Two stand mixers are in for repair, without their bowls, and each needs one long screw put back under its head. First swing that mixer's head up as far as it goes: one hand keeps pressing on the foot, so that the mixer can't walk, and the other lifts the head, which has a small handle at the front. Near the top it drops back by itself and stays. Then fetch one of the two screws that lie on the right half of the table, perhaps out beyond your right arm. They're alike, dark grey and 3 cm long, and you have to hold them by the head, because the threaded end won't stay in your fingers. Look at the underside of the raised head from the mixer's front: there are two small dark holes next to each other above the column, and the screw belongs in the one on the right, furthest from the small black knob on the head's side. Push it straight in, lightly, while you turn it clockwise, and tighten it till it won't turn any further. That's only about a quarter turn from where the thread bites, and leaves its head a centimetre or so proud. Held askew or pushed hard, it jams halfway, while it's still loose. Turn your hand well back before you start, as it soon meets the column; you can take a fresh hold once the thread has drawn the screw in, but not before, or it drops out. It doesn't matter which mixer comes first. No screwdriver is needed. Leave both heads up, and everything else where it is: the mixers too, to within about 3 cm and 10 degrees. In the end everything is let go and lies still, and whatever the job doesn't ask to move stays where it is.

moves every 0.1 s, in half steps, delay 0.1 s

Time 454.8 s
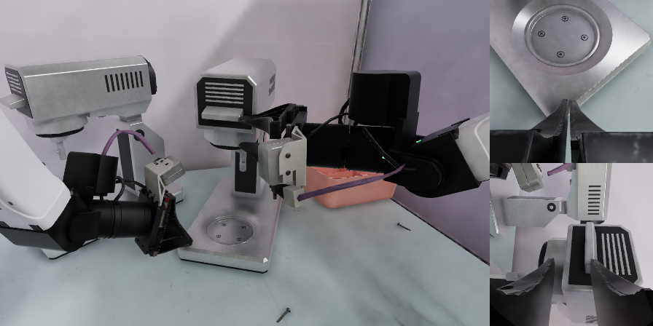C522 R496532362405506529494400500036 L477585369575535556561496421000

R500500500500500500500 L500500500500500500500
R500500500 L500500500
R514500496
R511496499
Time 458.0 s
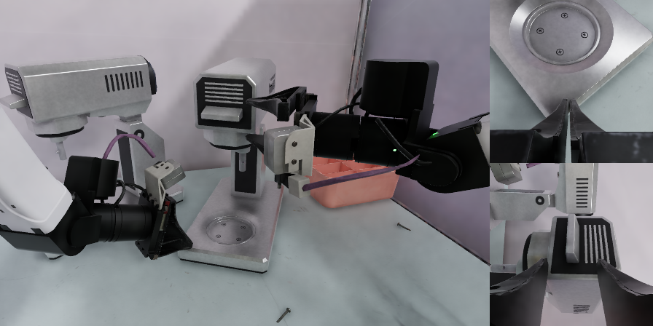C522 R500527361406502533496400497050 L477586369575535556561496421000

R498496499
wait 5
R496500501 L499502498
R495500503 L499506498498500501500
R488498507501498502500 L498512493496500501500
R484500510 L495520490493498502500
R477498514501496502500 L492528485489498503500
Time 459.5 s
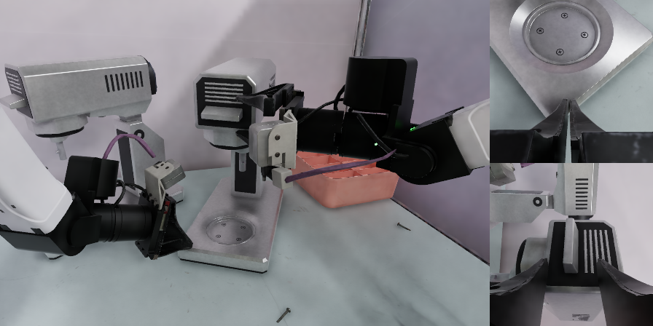C522 R495527365406502533496400497050 L477586369575535556561496421000

R479496506 L486554471479496506500
R479496502 L484560468477496506500
R476496503 L485562466475496507500
R479496500 L485562466475496507500
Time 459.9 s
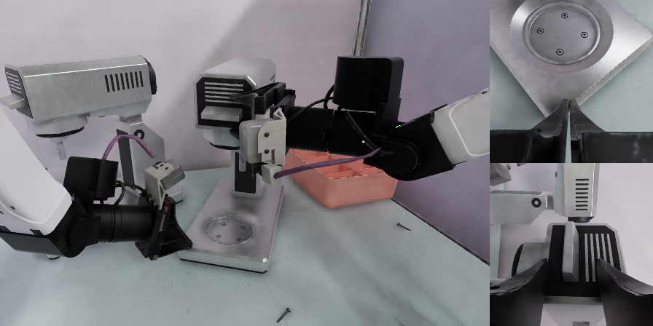C522 R493527368406502533496400497050 L477586369575535556561496421000

R480496498 L486564464473496507500
R481496501 L484566464473496507500
R479496500 L484566464473496507500
R483498501 L484566464473496507500
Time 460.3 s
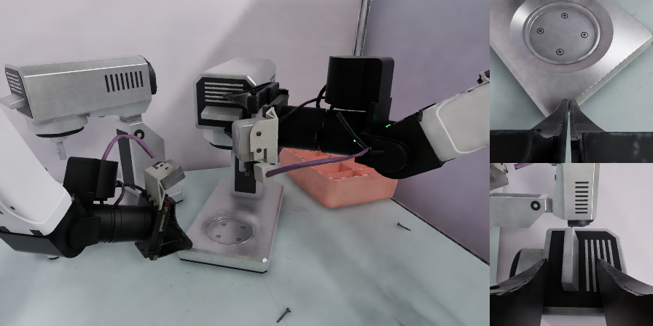C522 R491527369405502533497400497050 L477586369575535556561496421000

R484498499 L486566464473496507500
R489496497 L484566464473496507500
R490496497 L484566464473496507500
R493498496 L484566464473496507500
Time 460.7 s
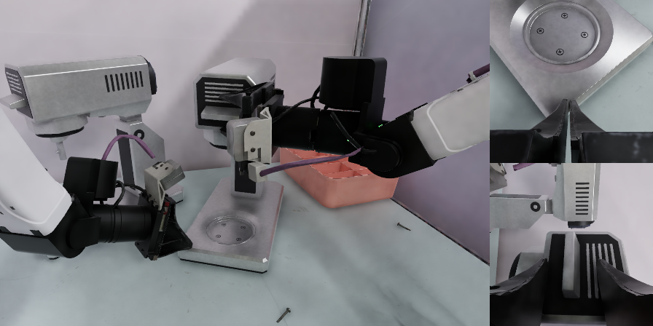C522 R489527369405502533497400497050 L477586369575534556561496421000

R493498496 L484566464473496507500
R493498494 L484566464473496507500
R493498494 L484566464473496507500
R493498496 L484566464473496507500
R495500496 L486566464473496507500
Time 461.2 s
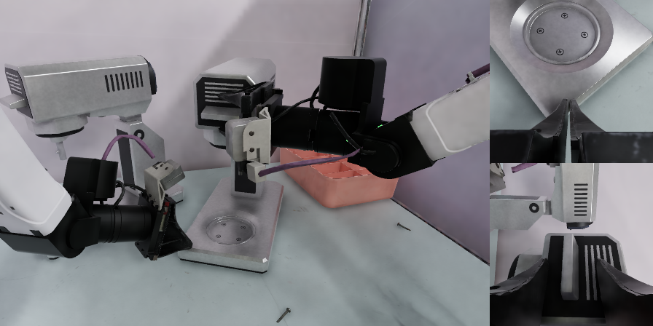C522 R489527369405501532497400496050 L477586369575534556561496421000

L486566464473496507500
L486566464473496507500
L484566464473496507500
L484566464473496507500
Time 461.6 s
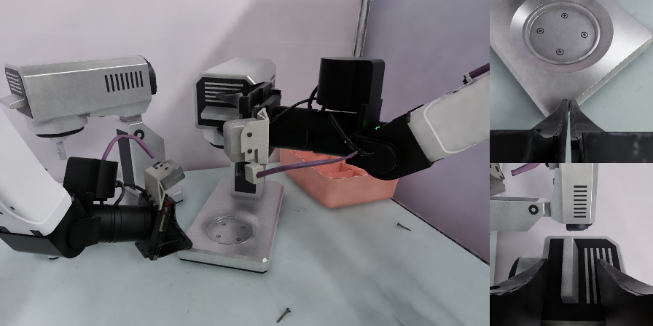C522 R488527369405501532498400496050 L477586369575534556561496421000

R502500501500500500460 L484566464473496507500
R502500501500500500460 L484566464473496507500
R500500500500500500460 L484566464473496507500
R501494498501500502486 L486566464473496507500
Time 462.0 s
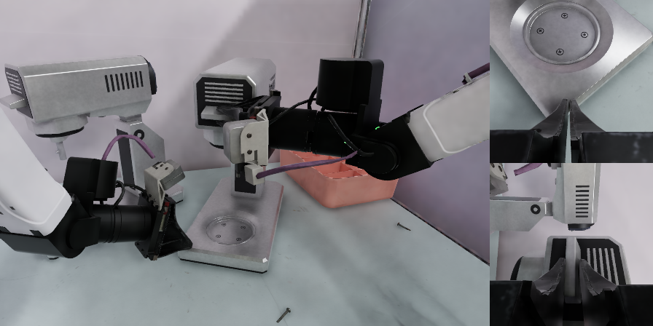C522 R488527369405502532497400497014 L477586369575534556561496421000

R502494501501500502486 L484566464473496507500
R501494498501500502486 L484566464473496507500
R503470497508500509490 L484566464473496507500
R507444496514500515490 L486566464473496507500
R509420492521500521490 L486566464473496507500
R511394491527500527490 L484566464473496507500
R514396489527500527490 L484566464473496507500
R514396489527500527490 L484566464473496507500
R514398489527500527490 L486566464473496507500
R514396489527500527490 L486566464473496507500
R514396489527500527490 L484566464473496507500
R514398489527500527490 L484566464473496507500
R514398488527500527490 L486566464473496507500
R516398488527500527490 L484566464473496507500
R514400488527500527490 L486566464473496507500
R514400488527500527490 L484566464473496507500
R514400488526500526490 L484566464473496507500
R514402489526500526490 L484566464473496507500
R514402489526500526490 L486566464473496507500
R514402488526500526490 L486566464473496507500
R514402488526500526490 L486566464473496507500
R514402488526500526490 L484566464473496507500
R513400491524500526490 L484566464473496507500
R512398493519498527490 L484566464473496507500
R512394502513498525490 L484566464473496507500
R510390507505498525490 L484566464473496507500
R509382519495498524490 L486566464473496507500
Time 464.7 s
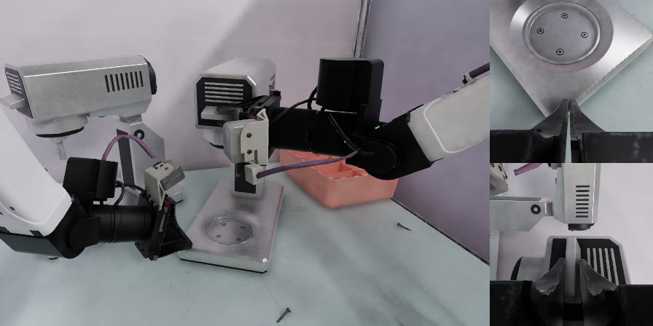C522 R488527369405502532497400498014 L477586369575534556561496421000

R510378530484498525490 L486566464473496507500
R509380540477498522490 L486566464473496507500
R509384547471498521490 L484566464473496507500
R510392551467496519490 L486566464473496507500
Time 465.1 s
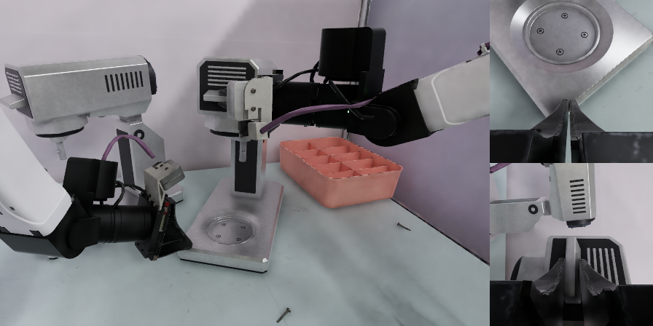C522 R489520373405504532500401511014 L477586369575534556561496421000

R511402555465496519490 L486566464473496507500
R511412560463498518490 L484566464473496507500
R511422562464498516490 L486566464473496507500
R511430562462498516490 L486566464473496507500
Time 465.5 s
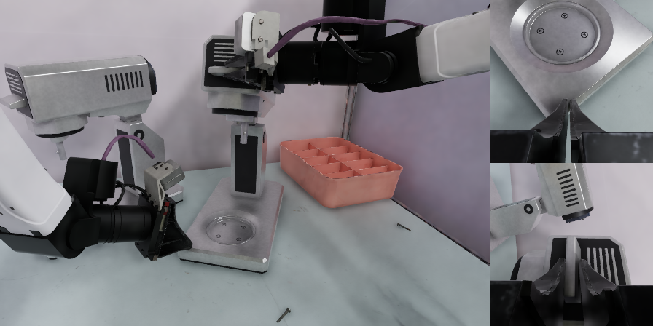C522 R491510380405506531504405531014 L477586369575534556561496421000

R510438564462498514490 L484566464473496507500
R512446566462498514490 L486566464473496507500
R512454566463498512490 L484566464473496507500
R512464566461500511490 L484566464473496507500
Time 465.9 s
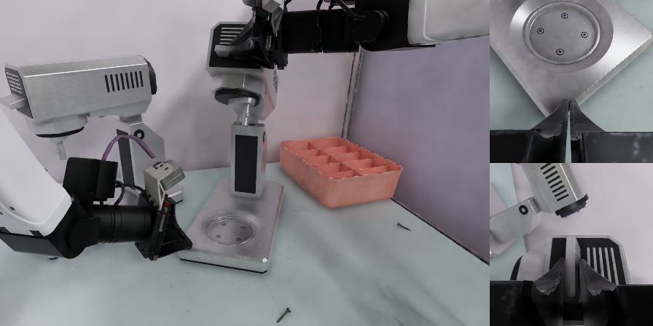C522 R493503389405507531509413548014 L477586369575534556561496421000

R513474569462500509490 L486566464473496507500
R513484569460500509490 L486566464473496507500
R512494570458500506490 L484566464473496507500
R514506571457500506490 L484566464473496507500
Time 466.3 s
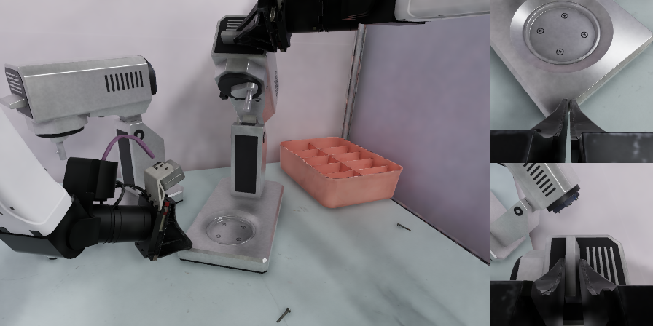C522 R495497399405508531514422562014 L477586369575534556561496421000

R513516569457500504490 L486566464473496507500
R509524553464500502490 L486566464473496507500
R509532547466500500490 L486566464473496507500
R509540540467500499490 L484566464473496507500
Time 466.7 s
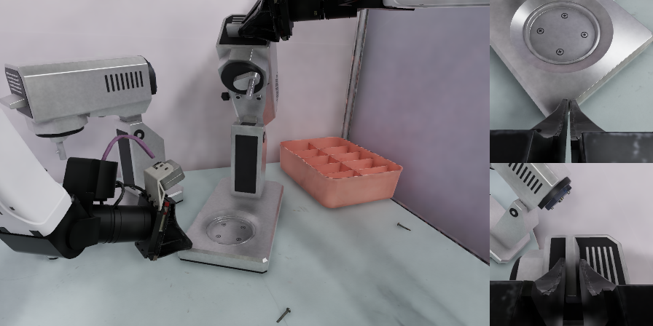C522 R497494407406509532517432571014 L477586369575534556561496421000

R508542538467498499490 L484566464473496507500
R506546535469498499490 L486566464473496507500
R507550531470498497490 L486566464473496507500
R506552529470498497490 L486566464473496507500
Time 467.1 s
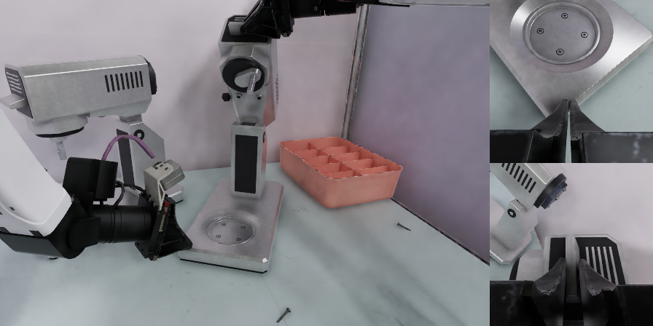C522 R497493411406509532519436575014 L477586369575534556561496421000

R507554531468498497490 L484566464473496507500
R507556527470498497490 L486566464473496507500
R505558525470498497490 L486566464473496507500
R507558527470500497490 L486566464473496507500
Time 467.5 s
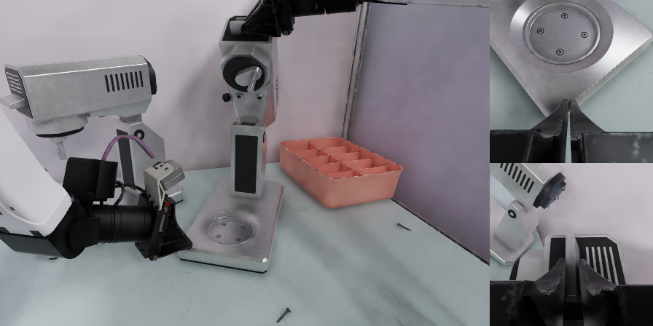C522 R498493412405510531519439577014 L477586369575534557561496421000

R507558527470500495490 L486566464473496507500
R507558527472502496490 L486566464473496507500
R507558527474502496490 L484566464473496507500
R507558527474502496490 L486566464473496507500
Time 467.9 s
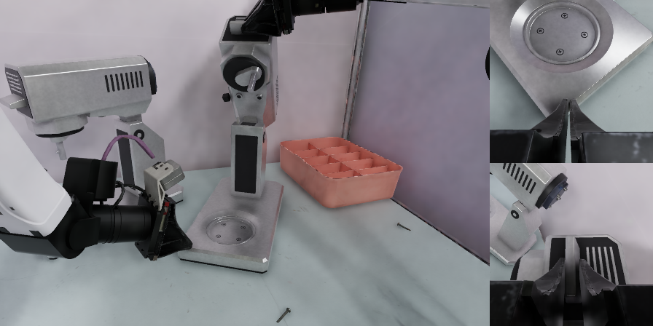C522 R498493412405511530518441578014 L477586369575534557561496421000

R507558527474502496490 L486566464473496507500
R507558527474502496490 L484566464473496507500
R505558526476504497490 L486566464473496507500
R505558525478506496490 L486566464473496507500
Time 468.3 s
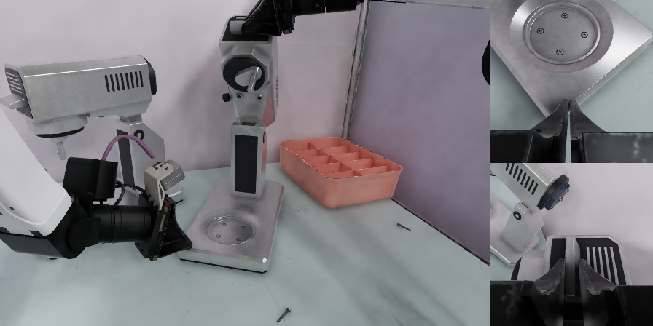C522 R498493412405510528517442580014 L477586369575534557561497421000

R505556525478506496490 L486566464473496507500
R505558525478506496490 L484566464473496507500
R501560511476502495490 L486566464473496507500
R498562501475498494490 L486566464473496507500
R494562492473494494490 L486566464473496507500
R491564487471494493490 L486566464473496507500
R491566483471492493490 L486566464473496507500
R488566478469490493490 L486566464473496507500
R488568471469488493490 L486566464473496507500
R485568466466486494490 L486566464473496507500
R484570462464484494490 L486566464473496507500
R484570464466484494490 L484566464473496507500
R484570464466484494490 L486566464473496507500
R484570464466484494490 L486566464473496507500
R484570464467486492490 L486566464473496507500
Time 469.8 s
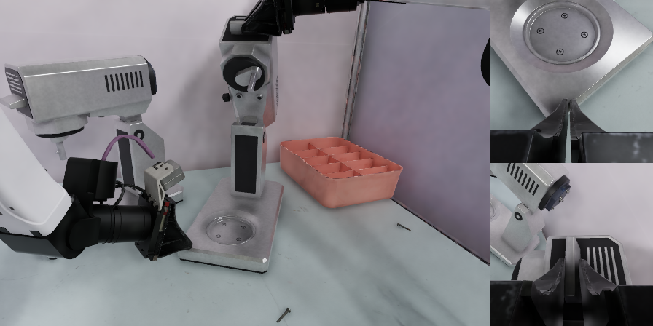C522 R498493412404510527517442580014 L477586369575534557561497421000

R484570464467486492490 L486566464473496507500
R486568464467486492490 L486566464473496507500
R489568467467486490490 L484566464473496507500
R489568467466488490490 L486566464473496507500
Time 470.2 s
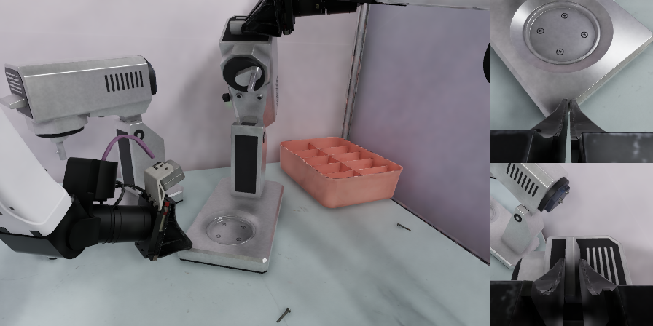C522 R498493412404509527517442580014 L477586369575534557561497421000

R488566469467488490490 L486566464473496507500
R488566469467488490490 L486566464473496507500
R490564470467488490490 L486566464473496507500
R490564470468488488490 L486566464473496507500
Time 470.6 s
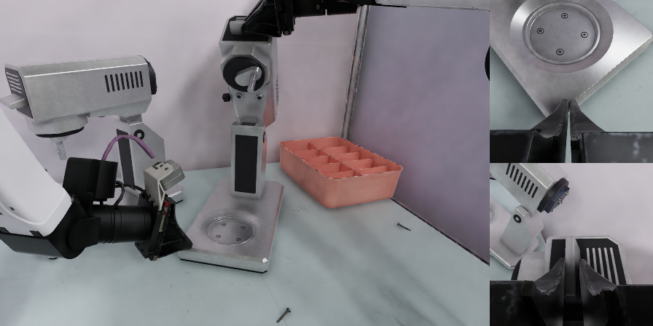C522 R498493412404508527518442580014 L477586369575534557561497421000

R490564470468488488490 L486566464473496507500
R494544479478492491508 L488552471477498506500
R497524491487496494500 L490538478484498504500
R502504499497500497514 L491524487491500502500
R506486508506506500510 L495508496498500501500
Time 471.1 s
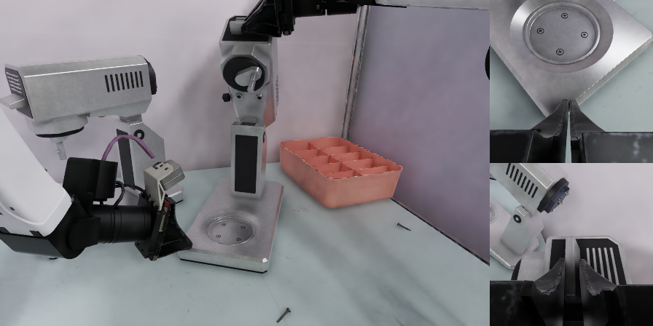C522 R498493412404508527518442580015 L477586369575534557561497421000

R506488508507506498519 L497496503504500501500
R509486517511510499510 L498480512511502499500
R516486517511512497509 L501466517516502496500
R522486517511514497500 L503454524522502496500
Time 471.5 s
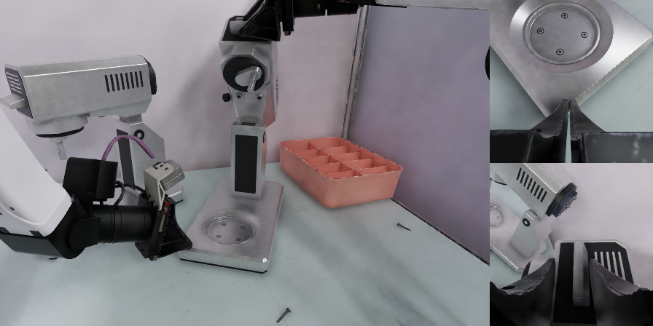C522 R497493410403508522514445582035 L477586369575534557561497421000

R538484513511516497500 L501450523522502496500
R552482507511516497500 L501448523520502496500
R569476500509516497500 L499440523518500495514
R579476494509514497500 L498430522519498493506
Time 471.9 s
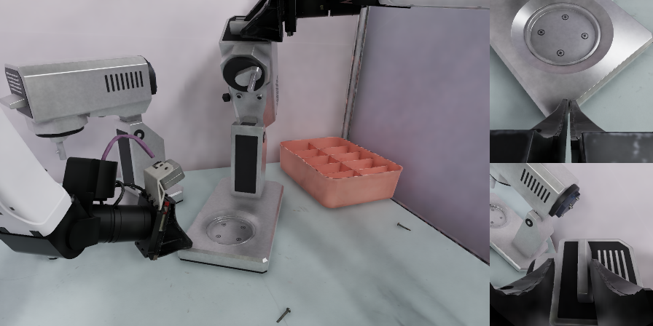C522 R499493408403508521514444582036 L477586369575534557561497421000

R570480490506514495500 L491416524518490489507
R556488486504514495500 L482402526515482484500
R528500477500514492494 L471394527513470477508
R506512473497516491494 L463394525509462469507
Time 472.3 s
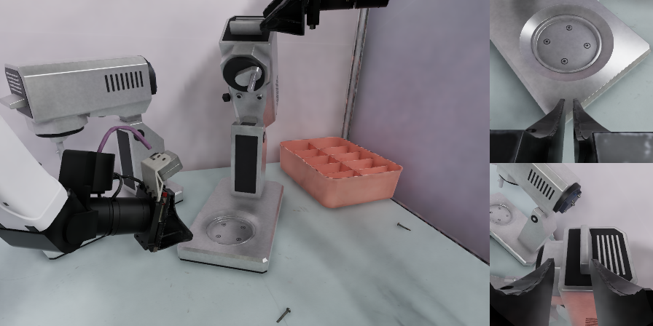C522 R507490403402507520513445583036 L476581370574531560564497423006

R481526471493516489489 L455396526508454465512
R460534473491518489493 L450394529510452461508
R465528492495520490495 L458406527514462469505
R463534504495524490493 L460406528515464469507
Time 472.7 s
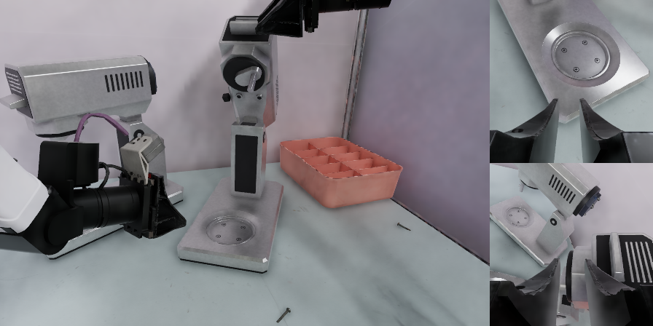C522 R502493394402511516509451587025 L471573371564525572576486437018

R462536514495526488493 L459406525516462467507
R468532517497526489494 L462412522517466472506
R454532515499524489493 L458406521518464468508
R449540522497526489493 L454400522520464466507
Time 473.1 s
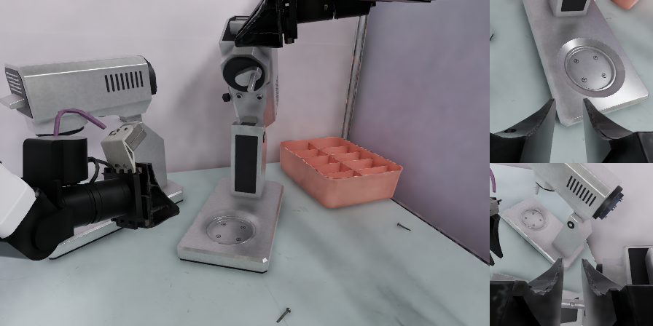C522 R494499389402515515508457590017 L467568372555520581583477450026

R458542529497528489495 L457408518519468470505
R448550535499526489495 L454406515520466468507
R444558542497528489500 L452404515520464466507
R450554548501526490500 L456410514520466468505
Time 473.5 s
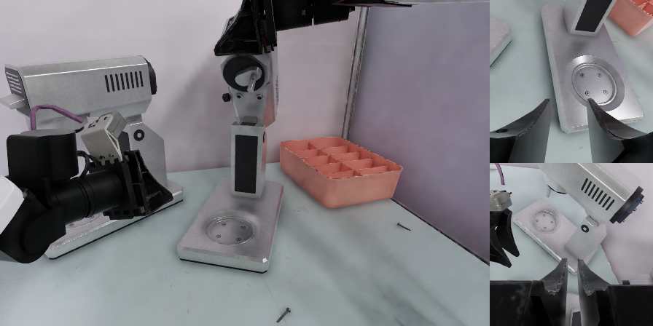C522 R486503385403518515507463593007 L463563373544514589586467462036

R446558549501526490500 L452408513520464466506
R444556548500526492500 L448406512522462463505
R456544549504526493500 L455414510522468469500
R450550550504526493495 L452410507522466467500
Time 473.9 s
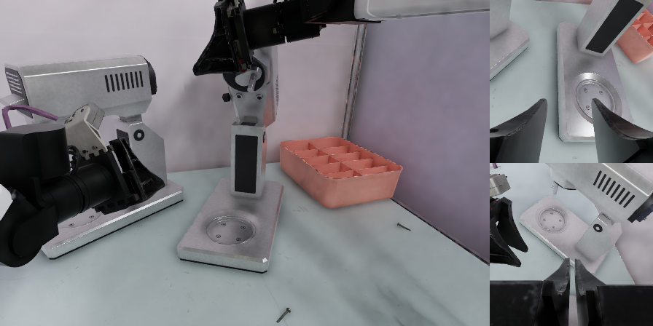C522 R477512384404523515508470595005 L458558374531509595587457476043

R447554553504526493495 L450408506523464465500
R457544554506526495500 L455414505522468469500
R450554554506524495500 L455414503524468468500
R450554556506526495500 L451416502525466466500
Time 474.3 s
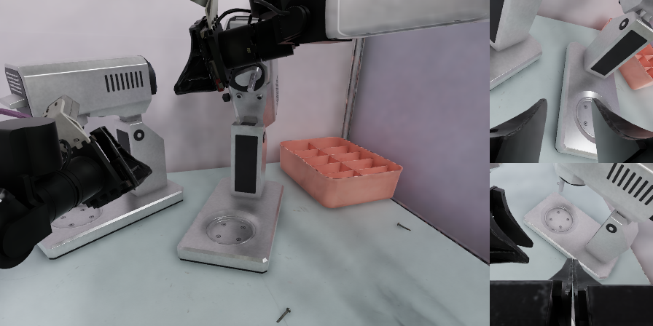C522 R469520384405526515509475597000 L452553375517505598584447488043

R452548557507524496500 L454422501522468467500
R447558557506524495500 L454418499524468468500
R447558559505524497500 L455416497525468466500
R448546562508526500500 L459420496524470468500
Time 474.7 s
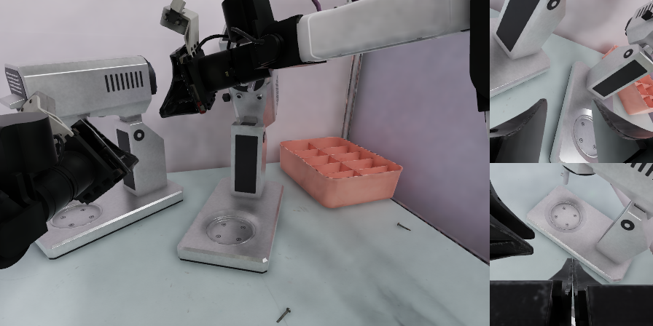C522 R461531385406530515510482598000 L446549375502501600578437499043

R446544561508526500500 L458424494525470466500
R444540563510526503500 L459426492525470466500
R446532563511524503500 L461430492524472468500
R446536563511524505500 L461430490524472468500
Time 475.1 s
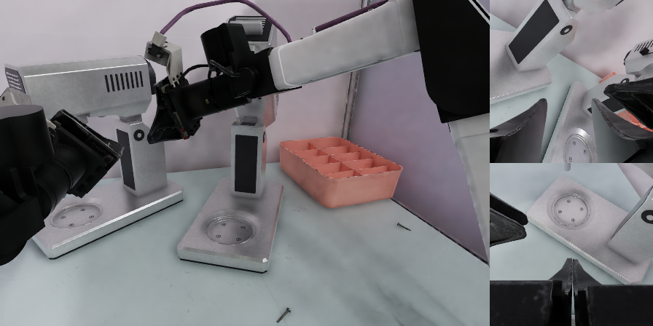C522 R454544387407533516513489599000 L440545375487498599569428507043

R446540563511524505500 L462432489524472468500
R442542562511526505500 L462434489524470468500
R440548561511526505500 L460436488524470468500
R442550560511526505500 L460438488522470469500
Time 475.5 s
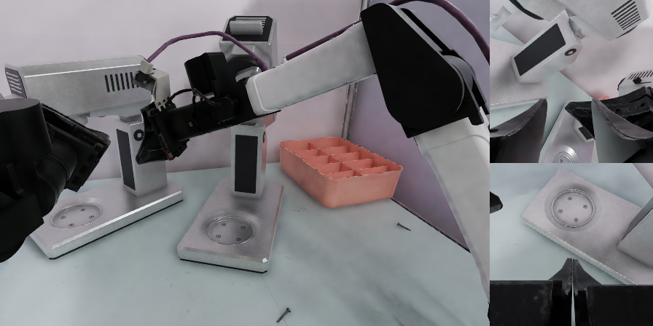C522 R447555389408534517516496599000 L435541374474496596558419512043

R444550561508526507500 L458440487522470469500
R459526559513524506500 L469442491520478475500
R458524558515524506500 L467440492523476473500
R456528556515524506500 L465438492523474471500
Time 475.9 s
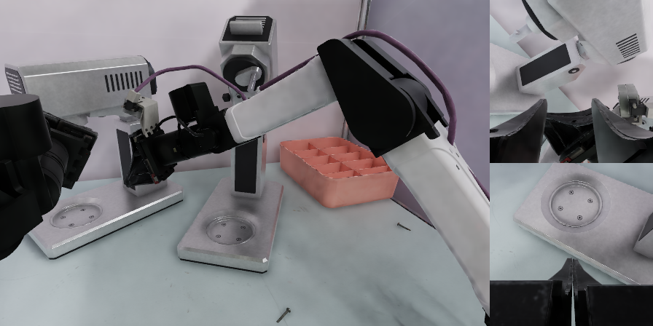C522 R441567390408536517520502598000 L429539372461496592547413516043

R454524555516524509500 L467436492525474472500
R457536552513524506500 L462432489528470469500
R462542551513524506500 L454432486529466465500
R468522553515522505500 L449432483530460461500
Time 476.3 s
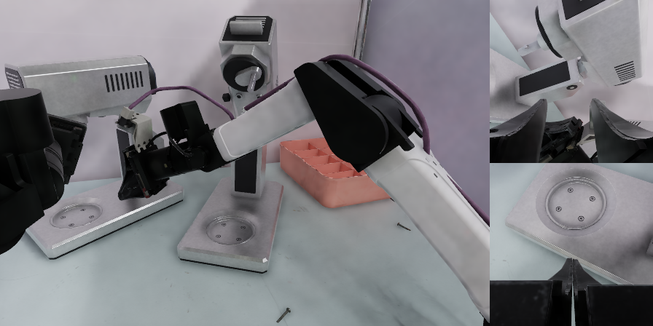C522 R436576391408535519522506597000 L425537371449497586535408517043

R474506553517522505500 L446432480533458460500
R481488551519520506500 L459442484528468469500
R485476550523520507500 L461450482528470471500
R486474548524518505500 L465456483524472474500
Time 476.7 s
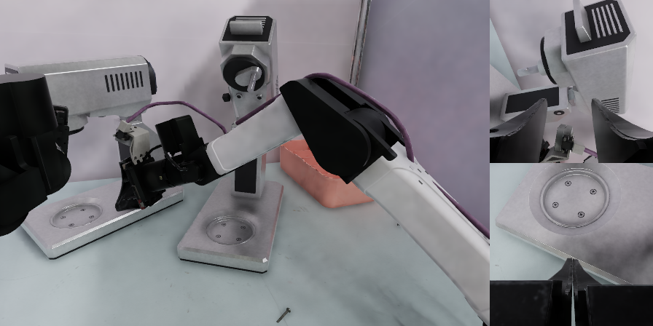C522 R433581391408535520524510597000 L418532368434498575518403513043

R488478547524518503500 L467454484526472474500
R491482545522518502500 L476454489522478482500
R491482545522518502500 L481458488522482483500
R492484541520516502500 L483462489519484485500
